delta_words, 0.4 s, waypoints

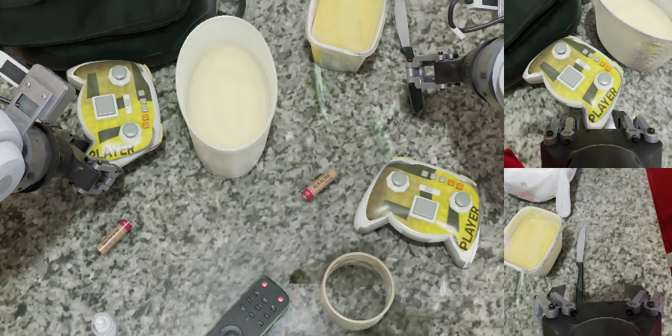R 239 913 473, -6 87 49, 99 0 12, 89. L -180 946 361, 25 91 32, 78 0 -62, 48. Camera 993, 0 94 35, 100 0 0

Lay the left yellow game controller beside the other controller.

R right 0 tipaway 0 open 1 L left 19 up 45 near 66 tipnear 1 cw 16 tipleft 2 close 43
